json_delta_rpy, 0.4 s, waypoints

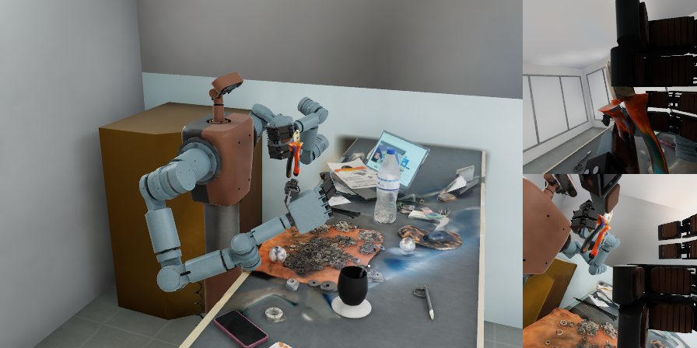R 405 -248 287, -52 85 8, -85 -52 3, 70, tips -74 -65 114, -91 -146 119, -68 -159 116, -14 -82 62, 5 -92 52. L 312 -89 331, 86 -51 2, -50 -84 22, 39, tips -71 78 104, -78 129 113, -54 138 112, -12 83 61, 8 92 54. Base. Head -6 49. Camera 770 -1669 850, -32 88 -34, 94 34 0

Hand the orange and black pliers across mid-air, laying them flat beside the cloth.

{"right": {"position": {"x": -56.1, "y": 119.4, "z": -16.4}, "rotation": {"roll": -6.3, "pitch": 3.2, "yaw": 25.8}, "grip": 0.50, "thumb": {"thumb_x": -0.2, "thumb_y": -1.0, "thumb_z": -0.6}, "index": {"index_x": 0.7, "index_y": 1.3, "index_z": 0.0}, "middle": {"middle_x": 0.6, "middle_y": 1.3, "middle_z": 0.1}, "little": {"little_x": 0.0, "little_y": -0.1, "little_z": 0.3}}, "left": {"position": {"x": -0.2, "y": 0.0, "z": -0.1}, "grip": 0.08, "thumb": {"thumb_x": -0.3, "thumb_y": -0.1, "thumb_z": 0.1}, "index": {"index_x": -0.1, "index_y": 0.1, "index_z": 0.0}, "middle": {"middle_x": -0.2, "middle_y": 0.6, "middle_z": 0.1}, "ring": {"ring_x": 0.0, "ring_y": -0.1, "ring_z": -0.2}, "little": {"little_x": 0.0, "little_y": -0.5, "little_z": -1.3}}, "base": {"forward": 0.0, "left": 0.0, "turn_left": 0.3}, "head": {"pan": -0.1, "tilt": -0.2}}
